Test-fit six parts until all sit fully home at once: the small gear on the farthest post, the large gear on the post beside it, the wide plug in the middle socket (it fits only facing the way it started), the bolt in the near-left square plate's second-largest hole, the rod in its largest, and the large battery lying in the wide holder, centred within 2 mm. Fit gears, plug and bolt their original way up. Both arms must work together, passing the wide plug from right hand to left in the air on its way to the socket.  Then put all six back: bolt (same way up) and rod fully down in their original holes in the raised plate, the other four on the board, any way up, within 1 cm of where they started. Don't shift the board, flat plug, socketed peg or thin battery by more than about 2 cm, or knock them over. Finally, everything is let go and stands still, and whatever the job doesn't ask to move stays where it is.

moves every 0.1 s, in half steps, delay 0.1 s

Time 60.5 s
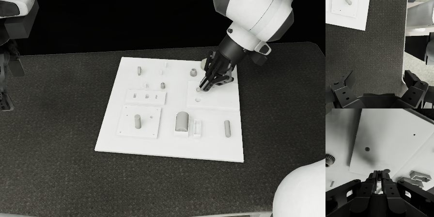C547 R533666424448584483527498404008e580536345 L437608359502600496509496400085e448520244

R500508520504504504493
R499506512
R498502506
hold
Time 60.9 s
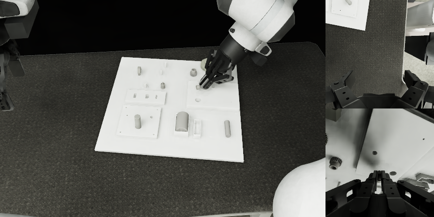C547 R534667427446583485525500403008e581538347 L437608359502600496509496400085e448520244

R498496498
hold
R502498496
R502498496
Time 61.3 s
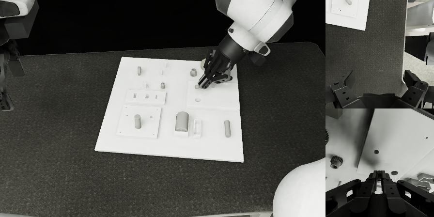C547 R533667427445583486525500403008e581538347 L437608359502600496509496400085e448520244

R502498496
R502498496
R502498496
R502498496
R502504496
R502510496
R502512496
R502514494
R502516496
R502518496
R502518498
